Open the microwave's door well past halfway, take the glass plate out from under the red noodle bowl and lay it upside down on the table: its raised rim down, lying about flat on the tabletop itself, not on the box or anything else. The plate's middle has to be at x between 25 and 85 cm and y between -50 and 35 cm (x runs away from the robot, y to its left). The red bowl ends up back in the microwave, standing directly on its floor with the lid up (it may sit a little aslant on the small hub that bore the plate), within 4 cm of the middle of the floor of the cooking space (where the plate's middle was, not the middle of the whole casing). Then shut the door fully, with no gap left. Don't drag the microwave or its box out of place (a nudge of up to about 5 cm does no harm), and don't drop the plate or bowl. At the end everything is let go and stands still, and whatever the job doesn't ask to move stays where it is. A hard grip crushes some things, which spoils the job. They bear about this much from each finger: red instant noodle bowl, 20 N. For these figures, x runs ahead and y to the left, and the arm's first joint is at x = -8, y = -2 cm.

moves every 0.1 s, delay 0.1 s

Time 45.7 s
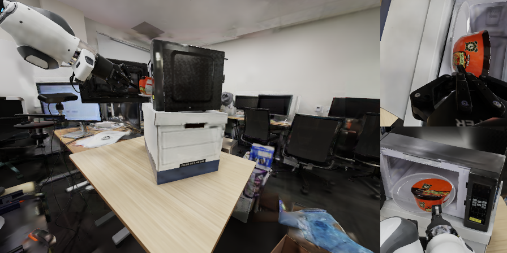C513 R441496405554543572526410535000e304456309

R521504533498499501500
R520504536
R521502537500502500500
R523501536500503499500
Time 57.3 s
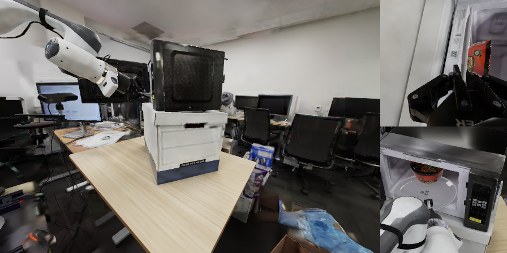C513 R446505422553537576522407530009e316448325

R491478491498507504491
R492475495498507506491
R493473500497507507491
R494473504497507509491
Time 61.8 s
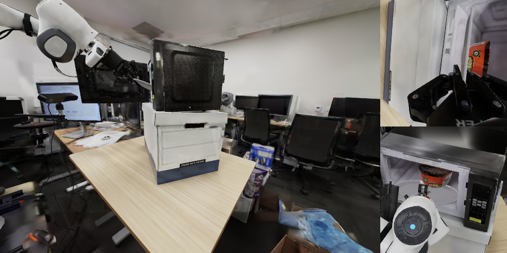C513 R439491419554560559550421535009e311450314

R507484506495500514491
R508485506495500514491
R508486507495501514491
R509487507495501513491
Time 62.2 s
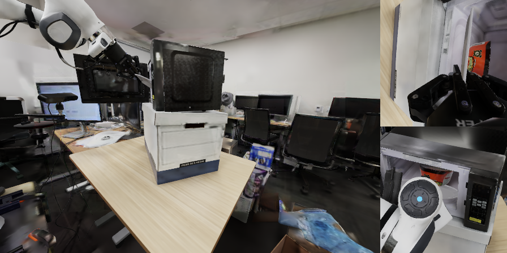C513 R441486419548567556557427538009e312450317

R509488507495501513491
R506490506496500512491
R504492505496500512491
R499494503497500510491
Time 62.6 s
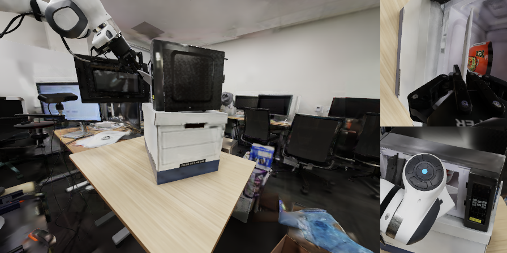C513 R443482420543573554562433541009e315448320

R495496501498501509491
R488497498498501507491
R483497496498501506491
R477496493498501505491
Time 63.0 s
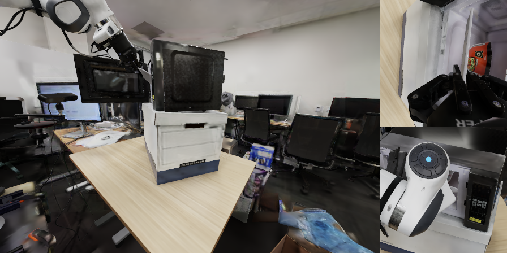C513 R442479420540575553565436541009e317447321

R473495490498501505491
R467495488498501504491
R464496485498501503491
R460500483498502503491
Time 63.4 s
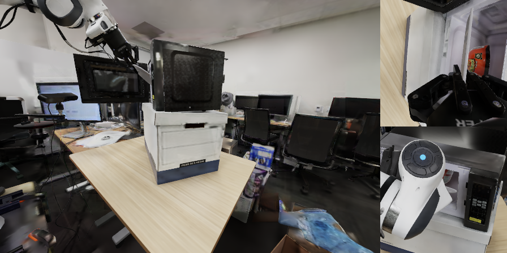C513 R436476419539575554565436542009e312450318

R460503481498502502491
R466505482498503502491
R471506483498503502491
R477507484498503502491
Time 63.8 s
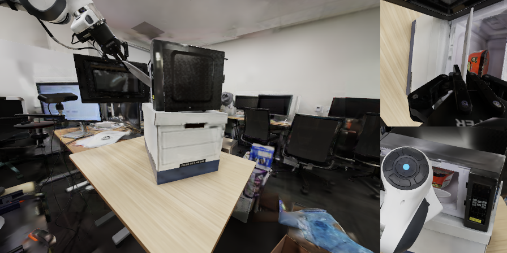C513 R426473416540574555564435542009e305456314

R481508485498503503491
R484508487498502503491
R486508488498502504491
R489508490498502504491
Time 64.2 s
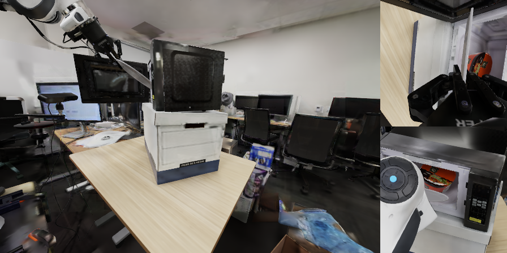C513 R420473414541573555563434541009e300461311

R490508491499502504491
R490508491499503504491
R489508491498503504491
R490508491498502504491
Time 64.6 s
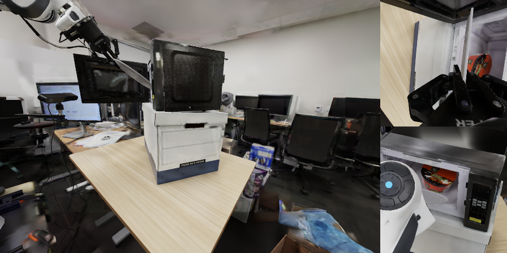C513 R418473413542573555562433541009e299463310

R493508492498502504491
R496508493498502504491
R497509493498502505491
R498509494498502505491
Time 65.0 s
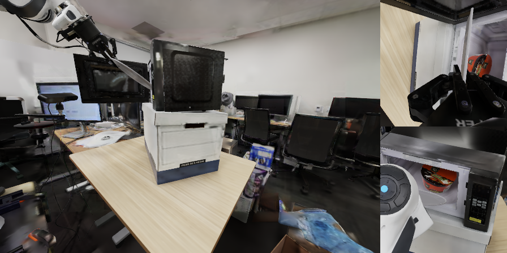C513 R416472413542572555562433541009e298464309

R498509494498502505491
R499507495498502503491
R500504497
R501501498
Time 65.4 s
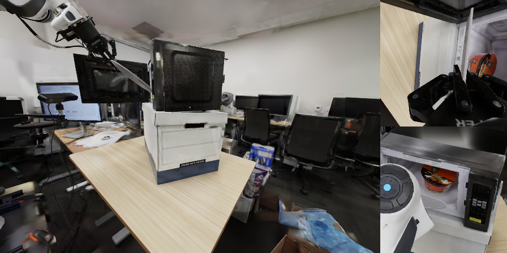C513 R415474411540574554565436541009e298464309

hold
hold
hold
hold
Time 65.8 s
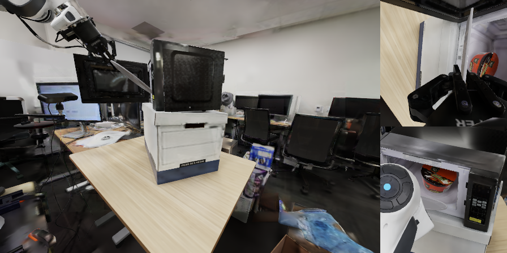C513 R416475411540575553565436541009e297464309

hold
hold
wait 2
R497501498498499502491
R494501495496499504491
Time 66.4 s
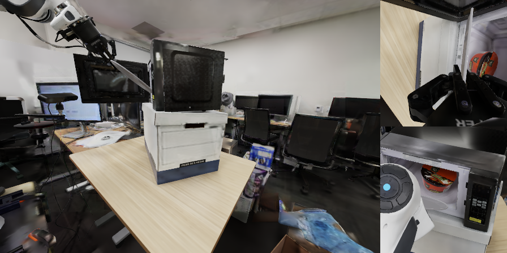C513 R416475410540575552565436541009e297465309

R488502486491498508491
R483501479488497512491
R478500474485496515491
R477500473483495518491
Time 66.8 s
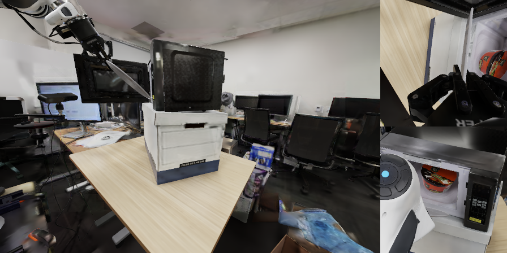C513 R411477405534583545569446548009e298464310

R478502474483496519491
R480503476483497520491
R487508482487502519491
R492513487491506518491
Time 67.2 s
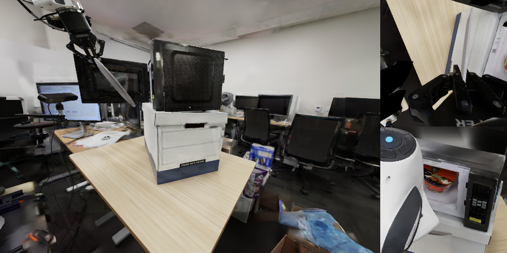C513 R404478395519594529575467557009e301460310

R499519493495513517491
R503524495498517515491
R505528497500520514491
R504532499501522514491
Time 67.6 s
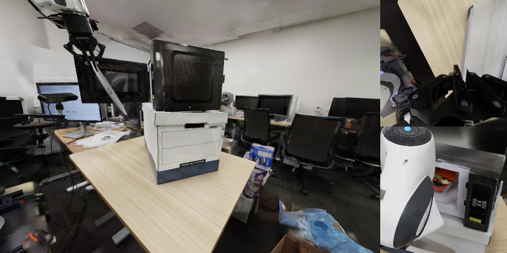C513 R404483390509597522587482547009e305456313

R502535501502523514491
R501537502503523514491
R500537501503523514491
R500536501504523514491
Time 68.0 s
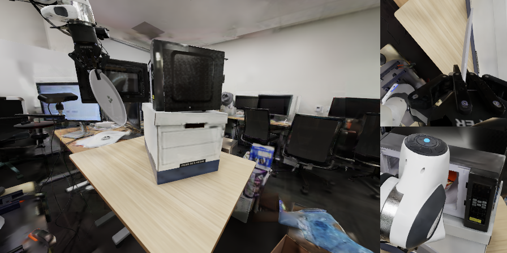C513 R407491388503598521597492523009e305456317

R501535500504524513491
R501535500504524513491
R501535500504524512491
R501536500504524512491
